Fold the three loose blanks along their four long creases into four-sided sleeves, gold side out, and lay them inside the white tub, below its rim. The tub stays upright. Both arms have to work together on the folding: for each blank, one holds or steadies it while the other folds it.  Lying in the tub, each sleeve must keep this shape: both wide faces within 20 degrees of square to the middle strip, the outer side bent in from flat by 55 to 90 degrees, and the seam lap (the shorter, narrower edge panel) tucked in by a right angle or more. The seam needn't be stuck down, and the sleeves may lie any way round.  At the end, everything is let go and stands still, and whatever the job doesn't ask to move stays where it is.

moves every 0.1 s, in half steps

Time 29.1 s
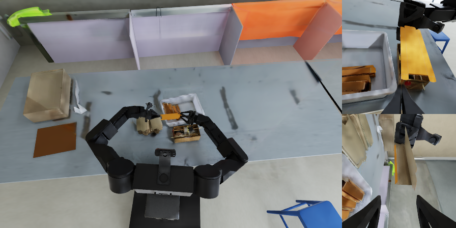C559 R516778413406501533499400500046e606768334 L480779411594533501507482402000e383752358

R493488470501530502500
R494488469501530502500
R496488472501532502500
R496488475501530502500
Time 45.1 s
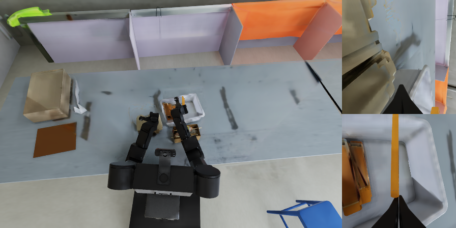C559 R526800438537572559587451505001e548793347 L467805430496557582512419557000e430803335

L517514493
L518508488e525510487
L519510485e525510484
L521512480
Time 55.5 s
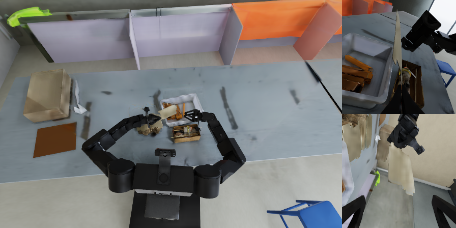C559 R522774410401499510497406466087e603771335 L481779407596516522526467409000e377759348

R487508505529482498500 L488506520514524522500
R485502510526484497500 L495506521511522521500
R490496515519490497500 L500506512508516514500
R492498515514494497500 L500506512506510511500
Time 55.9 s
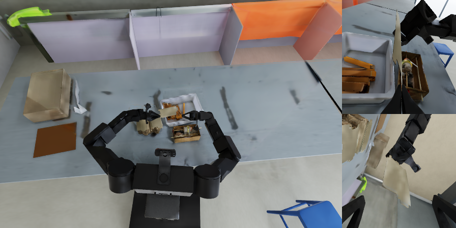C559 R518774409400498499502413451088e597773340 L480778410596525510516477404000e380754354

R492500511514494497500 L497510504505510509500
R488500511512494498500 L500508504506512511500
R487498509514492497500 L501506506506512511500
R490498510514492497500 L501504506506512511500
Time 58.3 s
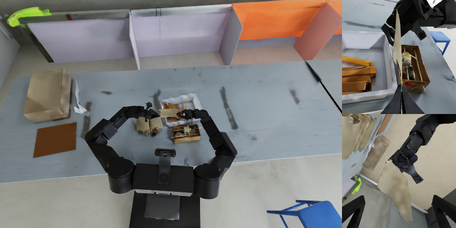C559 R509774411400502494502419442088e593772346 L480778411595532502508482402000e382751359

R472480479503494501500
R489482488488498500500
R492484489476498497500
R499482489471498497500
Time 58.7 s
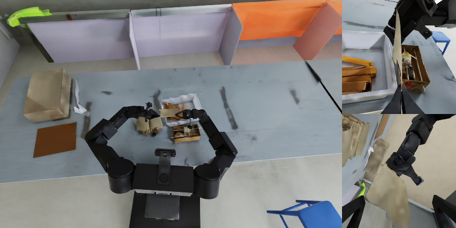C559 R506773409400502493502413451088e593772346 L480778411595532502508482402000e382751359

R498480492467498498500
R495482496467498498500
R494482497469496497500
R494484501467496498500
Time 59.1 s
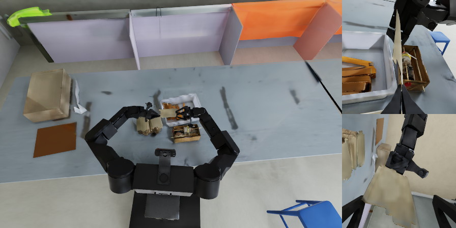C559 R507771411400502493499402480089e595768347 L480778411595532502508482402000e382751359

R493482504467498498500
R494484506465498499500
R493486508465498499500
R495488512467498498500
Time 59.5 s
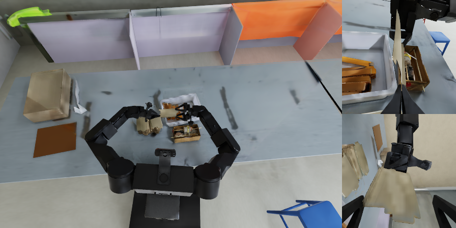C559 R506770412400502492498400505089e596765349 L480778411595532502508482402000e382751359

R495492516464500497500
R496496518464500497500
R493496520464500497500
R490498519462500498500
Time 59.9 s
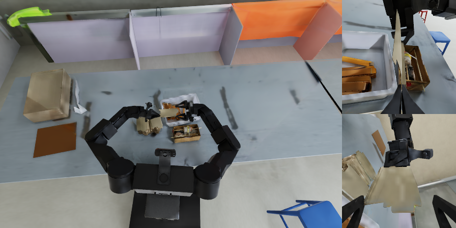C559 R507770415400503492494407536089e595761352 L480778411595532502508482402001e382751359

R490500519463500500500
R490502519463500500500
R490504519462502498500
R488502520467502498500
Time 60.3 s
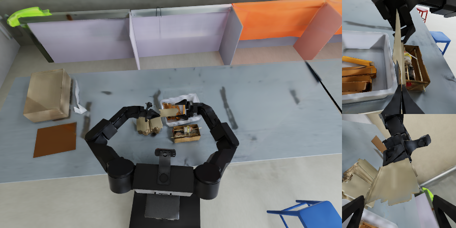C559 R507771419400503492493421560089e592759356 L480778411595532502508482402000e382751359

R490500519470500498500
R490496515484500500500
R490494510
R492498493510498501500
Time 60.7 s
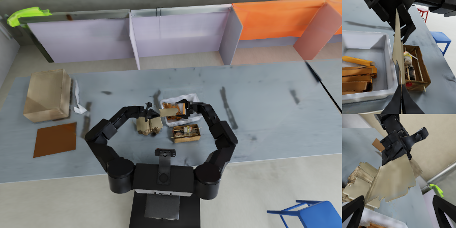C559 R507772420400503492493427568089e591758357 L480778412595532503509482402000e382751359

R491502484520498503500
R496520472522498502492
R499534464517498502492 L501500497
R501542468521498500480
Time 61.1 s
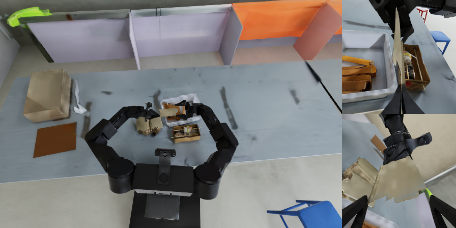C559 R506774418400502493495417556077e592760355 L479779411594533502508482402000e382751359

R501540472528496501485
R500528475533496502482 L501496502
R497524474535498501491 L501496502
R497522474535498501495
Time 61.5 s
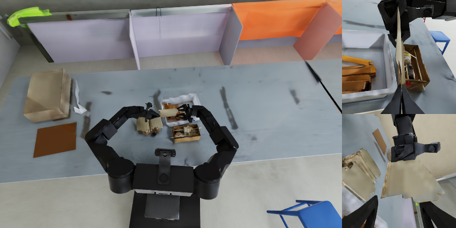C559 R506777416400502493496406533054e593764352 L480779411594533502508482402000e382751359

R500522475535498501500
R498522480533498502500
R499520482534496504500
R498504483531498503491
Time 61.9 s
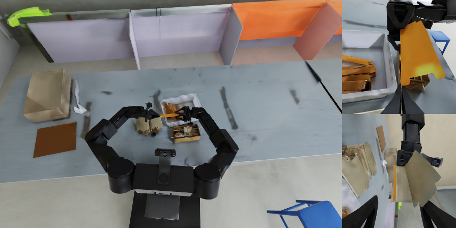C559 R507779413400502491497400509054e593767350 L480779411594533502508482402000e382751359

R494488485526500502491
R494490485514500501486
R497496486505498502491
R502506492500500500495
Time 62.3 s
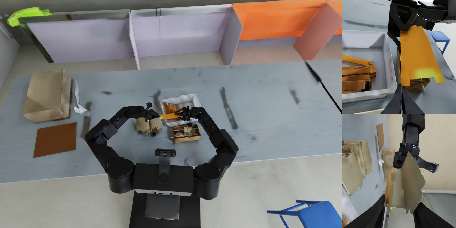C559 R506776412400502492498400498035e593767349 L480779411594533502508482402000e382751359

R503508494
R503508494
R503508494
R501506493500500500490
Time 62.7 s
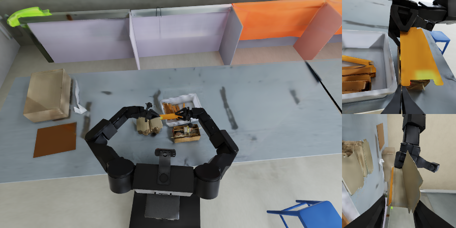C559 R506777412400502492498400498033e594768348 L480779411594533502508482402000e382751359

R498502496500500500490
R499500498502500499495
hold
hold
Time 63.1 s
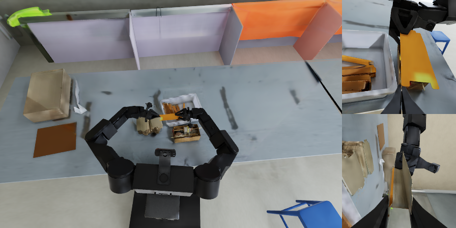C559 R506777412400502492498400498026e594768348 L480779411594533502508482402000e382751359

hold
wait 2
R499500498500500500521
R499500498500500500521
R500500500500500500512
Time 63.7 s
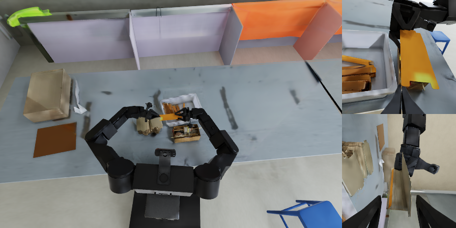C559 R506777411400502492498400497045e594768348 L480779411594533502508482402001e382751359

hold
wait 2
R523502505500512500500
R544502506498524501500
R540500499498518501500
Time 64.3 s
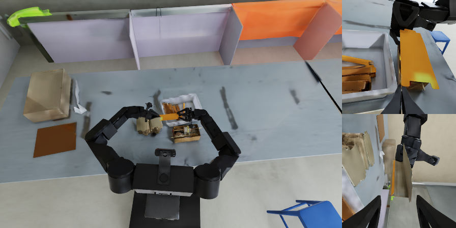C559 R510778413400502501498400497046e597769345 L480779411594533502508482402000e382751359

R522496490501520502500
R501488490502528504500
R496490472502528504500
R502494474499532503500
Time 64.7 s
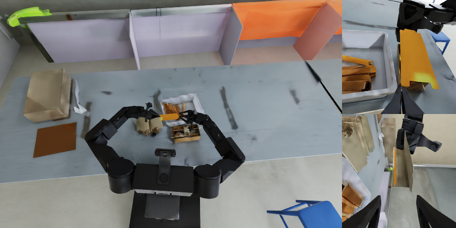C559 R514778413403502526498400499046e603771335 L480779411594533502508482402000e382751359

R498490476501532502500
R494488472503530501500
R495488473503530501500
R495490473502530504500
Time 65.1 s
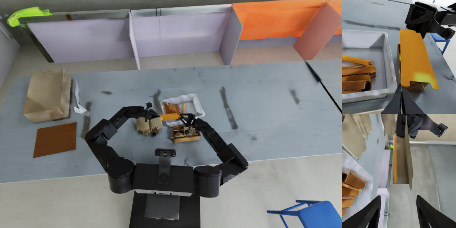C559 R515778410414502551497400499046e606774327 L480779411594533502508482402000e382751359

R494488476502528504500
R494490476501528502500
R490486485501516502500
R484484491502504504500
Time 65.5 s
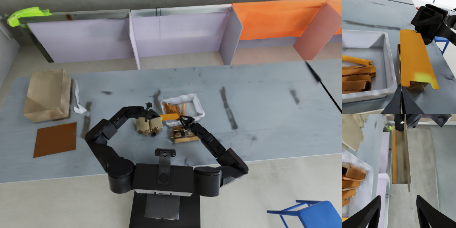C559 R515778408424502564498400500046e606777322 L480779411594533502508482402000e382751359

R484484504
R483484507
R481482506
R484484504
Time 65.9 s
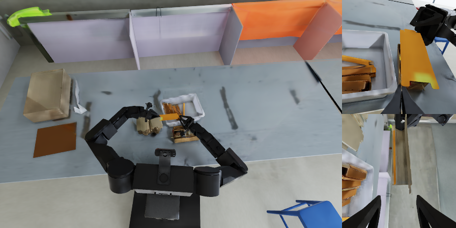C559 R514778408424502565498400501046e606777322 L480779411594533502508482402000e382751359

R489484504
R489484504
R489484504
R489484504
R490486503
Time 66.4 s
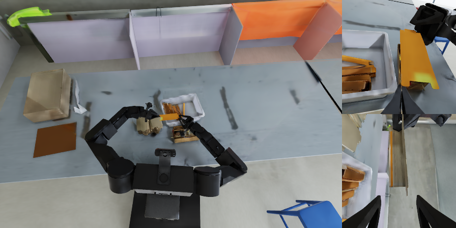C559 R513777408424501565498400500046e605777323 L480779411594533502508482402000e382751359

R494492501
R497496499
hold
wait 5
R496496505500500500492
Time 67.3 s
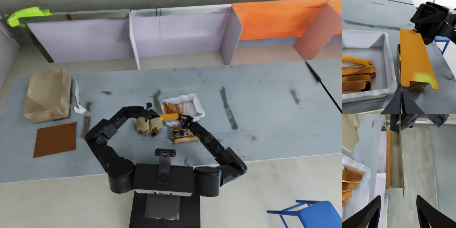C559 R513776409424501565498400499044e605777324 L480779411594533502508482402000e382751359

R490494507500500500492
R488490511500500500490
R488492511500500500495
R495496507
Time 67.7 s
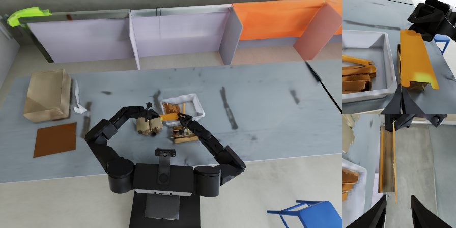C559 R511773410424500565499400498032e604778326 L480779411594533502508482402000e382751359

R498504505
R504510503
R503508501
R501508502
R503508501
R501508502
R503508501
R503506501
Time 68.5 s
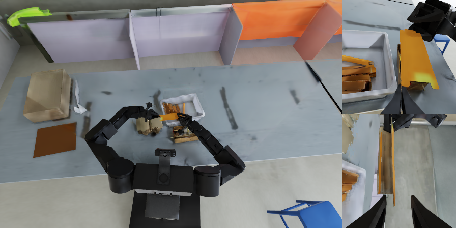C559 R510773411424500565499400498032e603778326 L480779411594533502508482402000e382751359

R503504501
R503504501
R503504501
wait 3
R500504500
R499506498
R501508497
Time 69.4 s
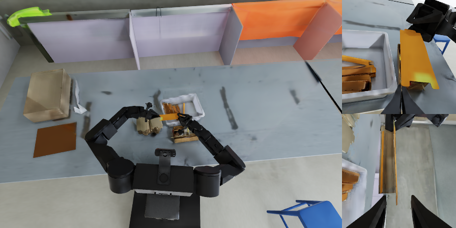C559 R511774411424500565498400499032e603778326 L480779411594533502508482402000e382751359

R502506499
R500504500
R500506500
R499504498
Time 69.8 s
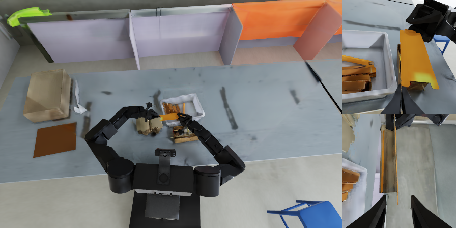C559 R511774411424500565498400499032e603778326 L480779411594533502508482402000e382751359

hold
hold
hold
hold
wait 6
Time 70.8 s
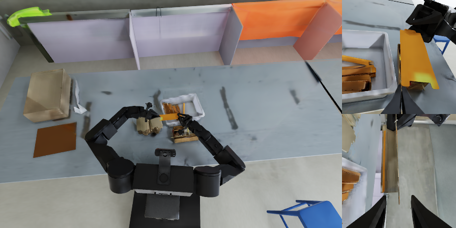C559 R511774411424501565498400499032e603778326 L480779411594533502508482402000e382751359

R500500500500500500469
R500500500500500500469
R500500500500500500483
hold
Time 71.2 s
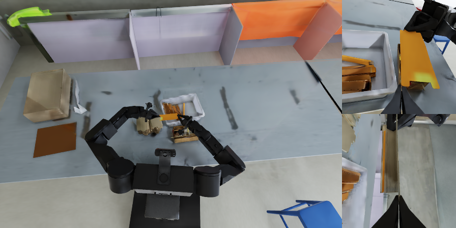C559 R511774411424501565498400499001e603778326 L480779411594533502508482402000e382751359

hold
hold
L500500500502500499525
L500500500502500499525
L500502500501500502519
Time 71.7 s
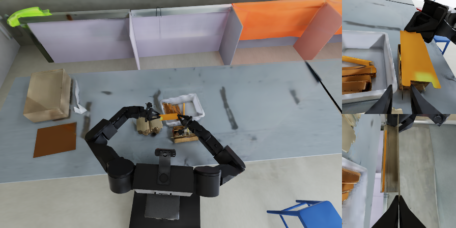C559 R511774411424501565498400499001e603778326 L480779411595533502508482402023e382751359

hold
hold
hold
hold
L492490498500502500513
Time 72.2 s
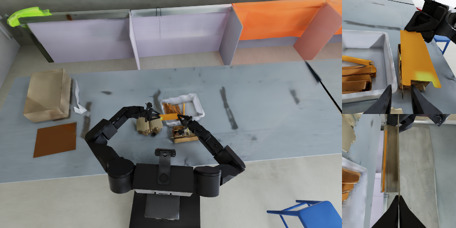C559 R511774411424501565498400499001e603778326 L480779411594533502508482402027e382751359

L483480498500502500513
L482458501500500500508
L480442504
L482450505
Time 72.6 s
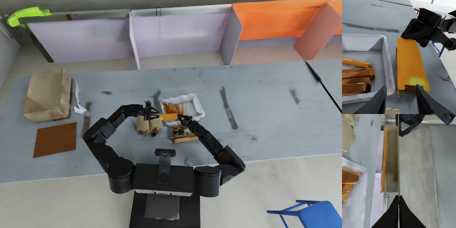C559 R511774411424501565498400499001e603778326 L478772410595533501507482402038e381748358

L500470496504498498500
L513480491
L514480483
L513488486
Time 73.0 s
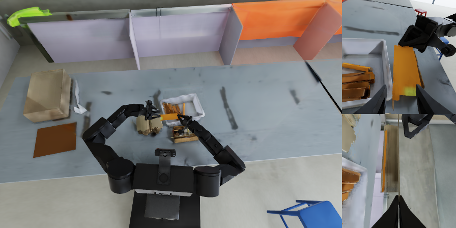C559 R511774411424501565498400499001e603778326 L481769409595532502508483402038e380747358

L510494490501498497500
L511498492
L509504488
L507512492
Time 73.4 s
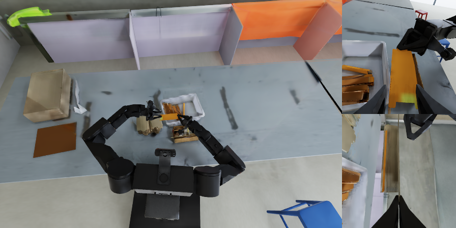C559 R511774411424501565498400499001e603778326 L483769408595532503509484402038e380747358

L507516492
L508518493
L504512495
L503508496
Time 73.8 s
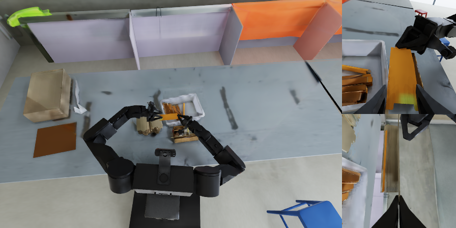C559 R511774411424501565498400499001e603778326 L484770407595531503508484402038e381748358

L499506498
L499506498
L499506498
L499506498
L499504498
hold
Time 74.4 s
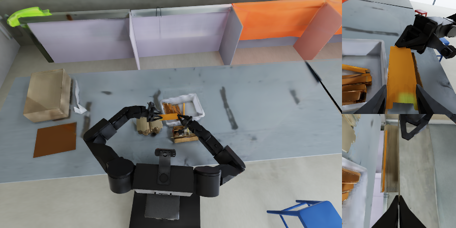C559 R511774411424501565498400499001e603778326 L484771407595532503508483402038e381749358

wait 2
L500504500499500503500
L501508497498500505500
L501514497
L503516494
L503522494
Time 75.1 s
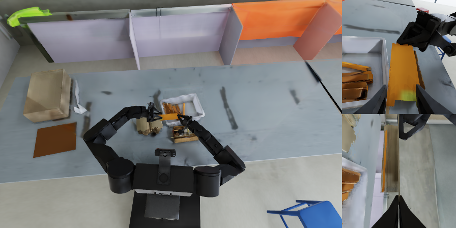C559 R511774411424501565498400499001e603778326 L484773407594533504510483402038e381749358

L503522494
L504520495
L503520494
L503522494
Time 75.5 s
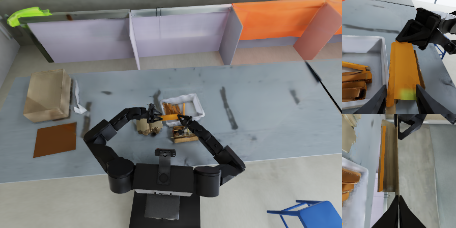C559 R511775411424501565498400499001e603778326 L484775407595532504509484402038e381750358

L504526495
L503522496
L501516497
R500496500 L501514497
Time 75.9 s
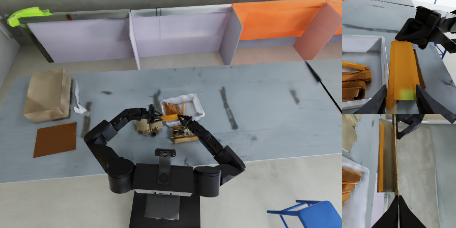C559 R511775411424501565498400499001e603778326 L484776406595532503509484402038e381751357

R500496500 L501514497
R500496500 L501514497
L501514497
L501512497
L501510497
L499508498
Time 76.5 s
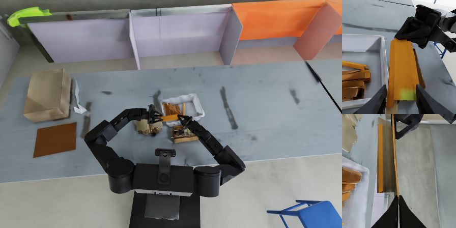C559 R511775411424501565498400499001e603778326 L484777406595532503509483402038e382752357

L499506498
L500506500
hold
hold
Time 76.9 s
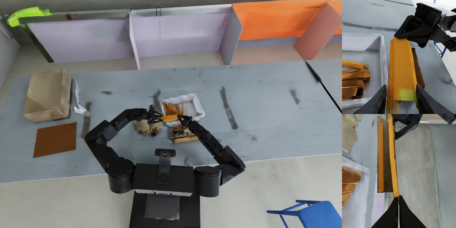C559 R511775411424501565498400499001e603778326 L485778406594533502509483402038e382752358

hold
L497492504
L498486505
L497484504504500498486
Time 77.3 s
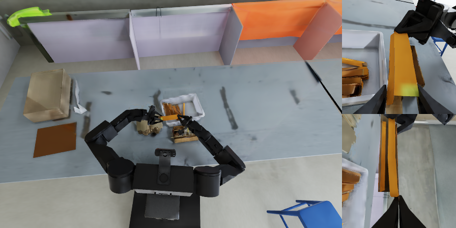C559 R511775411424501565498400499001e603778326 L485780405594534502509482402035e382752357

L496488505504500498486
L496490505502500499492
L496492502502500499492
L496492502502500499492
L496492502
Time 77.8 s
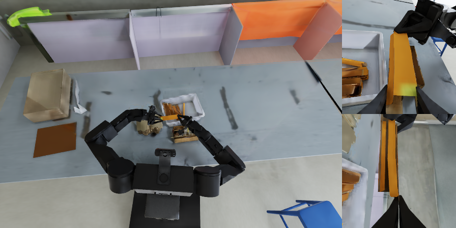C559 R511775411424500565498400499001e603778326 L485780405594534502508482402033e382752357

L497492504503500501514
L497492504503500501512
L497492504502500499509
L499492503
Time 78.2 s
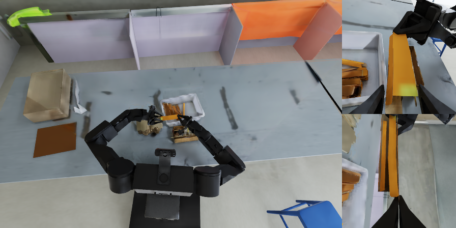C559 R511775411424500565498400499001e603778326 L485779405594533501508482402044e382752357

L497496504
L497498504
L485496501
L475496500
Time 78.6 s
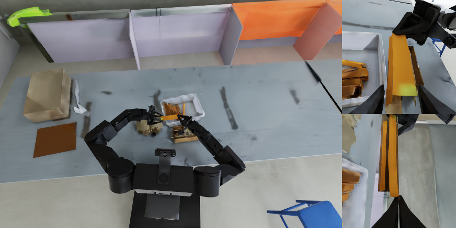C559 R511775411424500565498400499001e603778326 L483778405594534501507483402044e381752357

L469496501
L480496502
L488496500
L487494498
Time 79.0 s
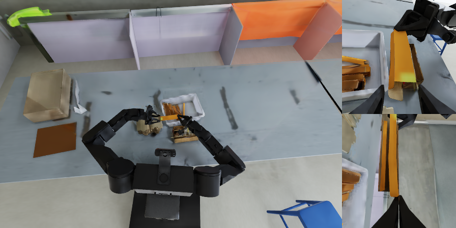C559 R511775411424500565498400499001e603778326 L480778405594534502508483402044e379750356

L482496501
L480496502
L483496502
L486496503
